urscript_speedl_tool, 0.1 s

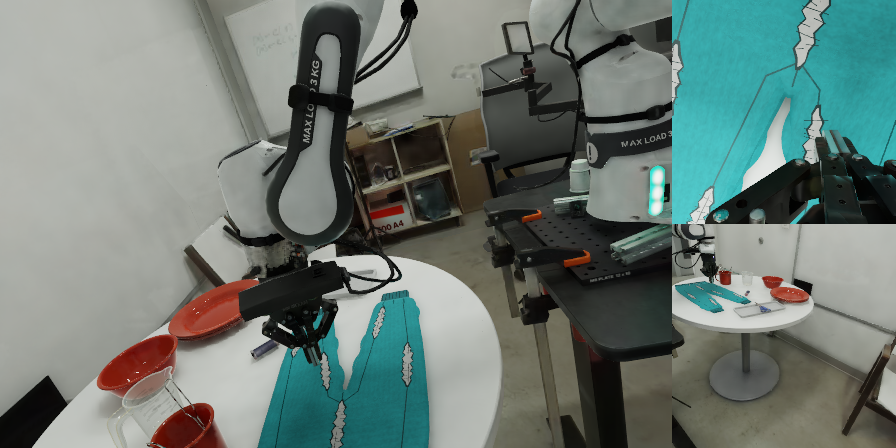R -155 370 531, -2 100 -3, -99 -3 -15, 1. Camera 439, -10 30 95, 95 30 0

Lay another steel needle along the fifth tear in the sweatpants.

speedl(in_tool([0.015, 0.002, 0.050, 0.03, -0.01, 0.06]), a=5)
rq_move(254)
